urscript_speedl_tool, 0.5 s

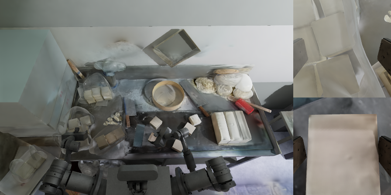R 78 1338 437, -46 86 21, 48 4 88, 78. L -489 1252 453, -4 84 54, 100 1 5, 78. Camera 1400, 1 85 52, 100 -1 0

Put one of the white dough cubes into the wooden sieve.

speedl(in_tool([-0.006, -0.001, 0.010, -0.03, -0.01, -0.02]), a=5) # right
rq_move(1) # right
speedl(in_tool([0.000, 0.000, 0.000, 0.00, 0.00, 0.00]), a=5) # left
rq_move(0) # left
